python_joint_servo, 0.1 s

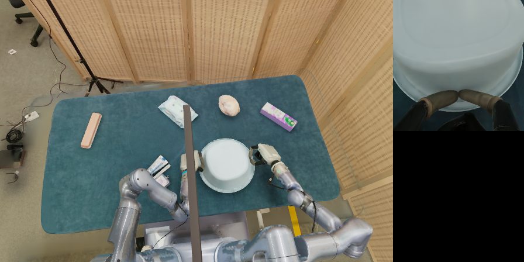R joints 2 -81 47 -94 -70 16 -10, 385 -271 91, 1 64 -77, 100 1 2, 0, tips 7 103 104, -4 109 139, -13 81 90, -30 76 87, -48 78 84. L joints -91 -108 -16 -94 -12 87 23, 383 -57 91, 4 -64 -77, 100 5 1, 0, tips 2 98 106, 22 107 135, 29 76 97, 41 77 77, 57 76 69. Camera 19 -9 1231, 42 -3 -91, -9 -100 -1
right.servo_j([0.038, -1.409, 0.814, -1.637, -1.230, 0.278, -0.177])
right.gripper.move(0.000)
right.move_thumb(0.007, 0.103, 0.104)
right.move_index(-0.004, 0.109, 0.139)
right.move_middle(-0.013, 0.081, 0.090)
right.move_ring(-0.030, 0.076, 0.087)
right.move_little(-0.048, 0.078, 0.084)
left.servo_j([-1.594, -1.889, -0.276, -1.638, -0.204, 1.513, 0.399])
left.gripper.move(0.000)
left.move_thumb(0.002, 0.098, 0.106)
left.move_index(0.022, 0.107, 0.135)
left.move_middle(0.029, 0.076, 0.097)
left.move_ring(0.041, 0.077, 0.077)
left.move_little(0.057, 0.076, 0.069)

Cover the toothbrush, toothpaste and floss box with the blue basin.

right.servo_j([0.050, -1.412, 0.802, -1.667, -1.207, 0.262, -0.185])
right.move_index(-0.004, 0.108, 0.139)
left.servo_j([-1.607, -1.896, -0.291, -1.641, -0.184, 1.491, 0.390])
left.move_index(0.022, 0.106, 0.135)
